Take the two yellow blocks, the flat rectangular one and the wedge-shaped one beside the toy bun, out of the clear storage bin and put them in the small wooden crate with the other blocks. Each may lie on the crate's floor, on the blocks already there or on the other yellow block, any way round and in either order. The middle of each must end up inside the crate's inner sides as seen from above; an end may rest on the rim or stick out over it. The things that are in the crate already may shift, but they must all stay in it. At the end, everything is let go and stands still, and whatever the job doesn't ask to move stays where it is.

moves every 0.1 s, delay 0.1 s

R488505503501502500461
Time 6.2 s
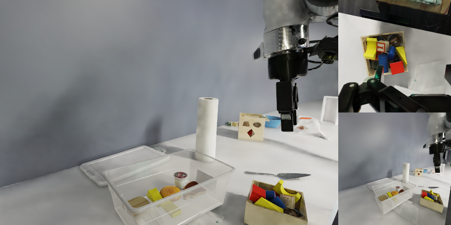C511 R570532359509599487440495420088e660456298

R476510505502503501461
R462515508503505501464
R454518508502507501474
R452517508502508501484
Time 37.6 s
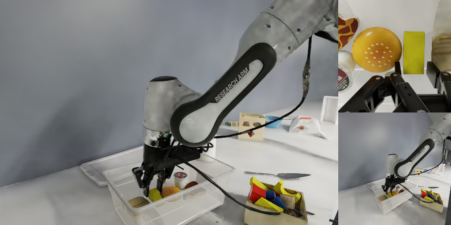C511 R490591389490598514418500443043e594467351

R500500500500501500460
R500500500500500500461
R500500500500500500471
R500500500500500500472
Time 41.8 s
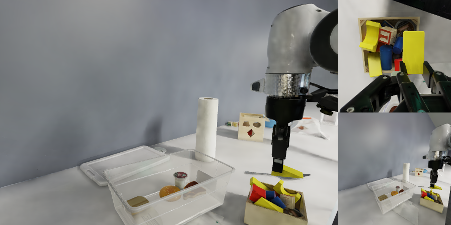C511 R569557362503600502449503414028e662458294

R512512491498498503490
R510511492498498503490
R509510492498498503490
R509510492498498503490
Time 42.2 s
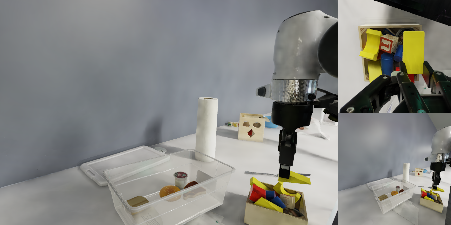C511 R572559361503600501449502414028e664460293

R508510492498498503490
R506508493499498503490
R505506494499497503490
R503504494499497503490
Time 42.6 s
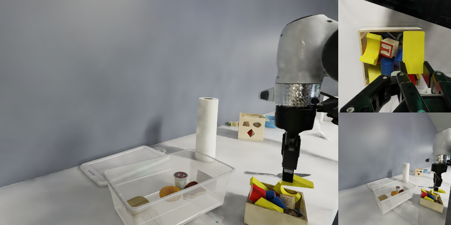C511 R573561360503600501449502414028e665460292

R503503495499498503490
R502503495499498503490
R502503495498498503490
R503503496499498502490
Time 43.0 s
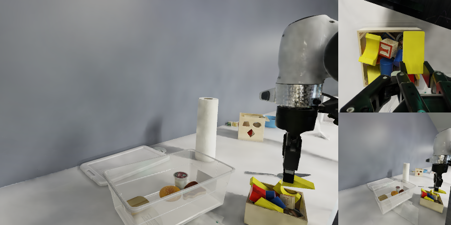C511 R573561359501600500450501414028e665461291

R503502498
R502501500
hold
hold
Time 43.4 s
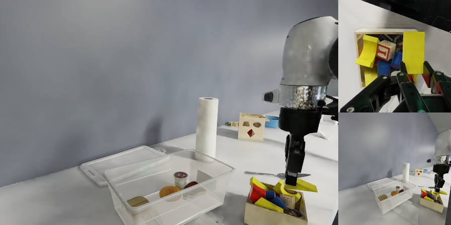C511 R574562358500600500451500413028e667462290

R500500502
hold
hold
hold
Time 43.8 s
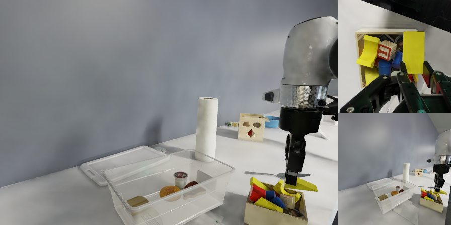C511 R574562359500600500451500413028e667462290

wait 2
R498510500
R498519501
R499520501
R500522500
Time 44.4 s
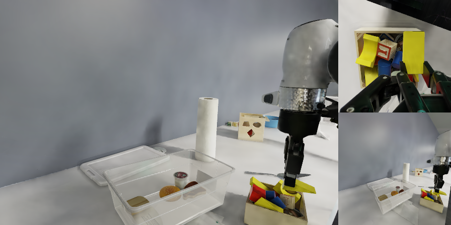C511 R574565359500600501451500413028e665461291

R500520500
R500518499
R500516499
R500514499
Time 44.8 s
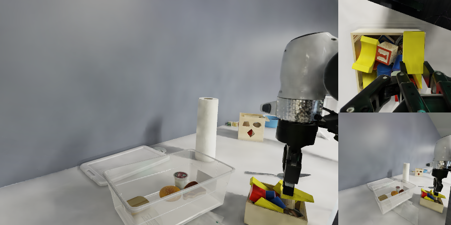C511 R574570359500600500451500413028e663459293

R500513499
R500512499
R500512499
R500510499
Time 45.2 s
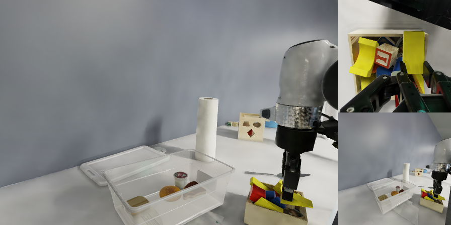C511 R574573359500600500451500413028e661458294

R500507499
R500504499
R500503499
R500502499
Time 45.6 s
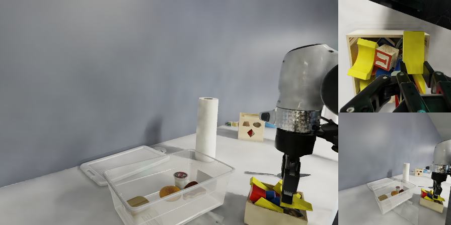C511 R574574359500600500451500413028e660458295

R500502499
R500502499
R500502499
hold
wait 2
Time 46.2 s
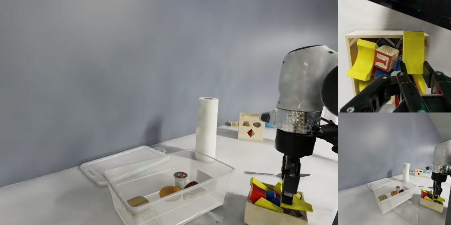C511 R574575359500600500451500413028e660458295

hold
R499499499500500501540
R499498499500500501540
R499498499500500501540
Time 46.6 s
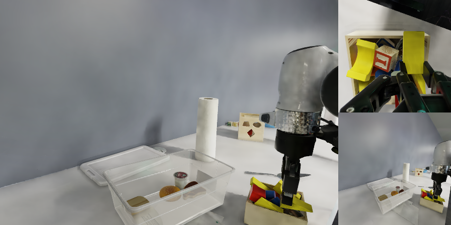C511 R574575359500600500450500413037e660458295

R500498499500500500540
R500498499500500500540
R500497499500500500532
R500490499500500500523
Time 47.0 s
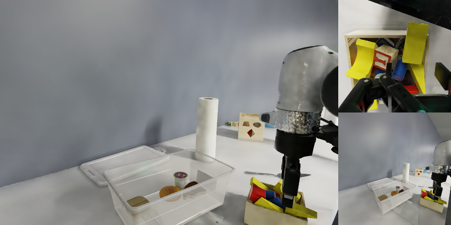C511 R574575359500600500451500413069e660458295

R500484500500500500514
R501471500500500500505
R502461499
R502447500
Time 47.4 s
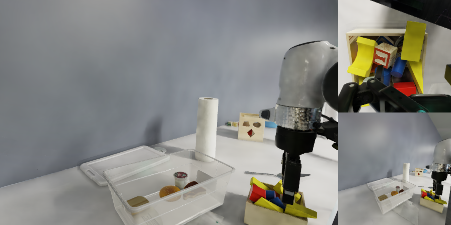C511 R573570359500600500451500413088e663459293

R503438501
R504451503
R506469504
R508486505
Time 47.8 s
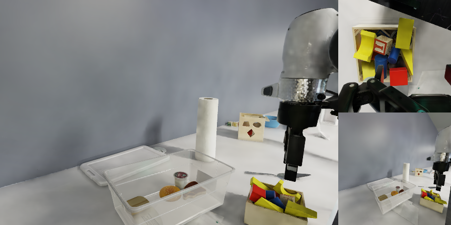C511 R572556358497600500451499413088e667463289

R509495505500500497500
R508497506499500497500
R508497506500500497500
R506497506
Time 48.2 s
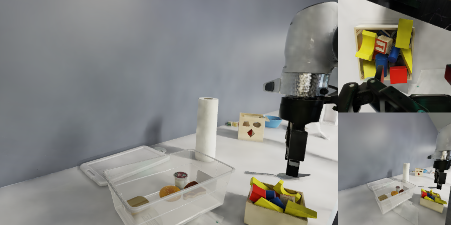C511 R573556358498600500451499413088e668464288

R503497504
R501498503
R500499502
hold
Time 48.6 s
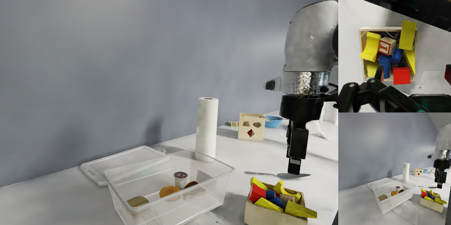C511 R574555359499600500451500413088e668464289

hold
hold
hold
hold
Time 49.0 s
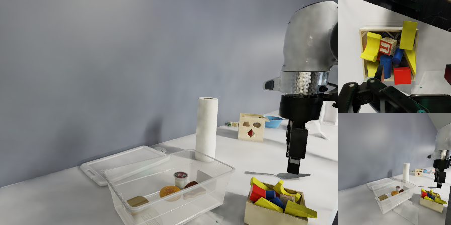C511 R574555359500600500451500413088e668463289

hold
hold
hold
hold
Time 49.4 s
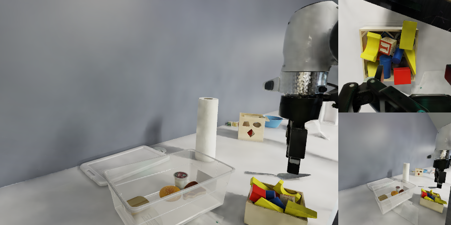C511 R574555359500600500451500413088e668463289

hold
hold
hold
hold
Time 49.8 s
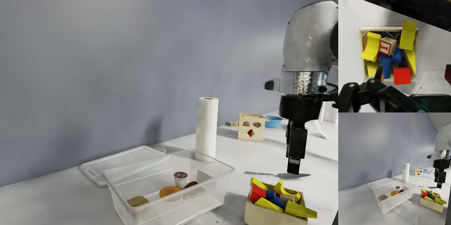C511 R574555359500600500451500413088e668463289

hold
hold
hold
hold
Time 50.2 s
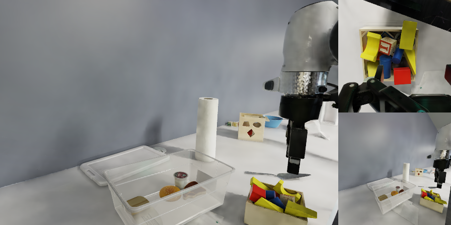C511 R574555359500600500451500413088e668463289

done
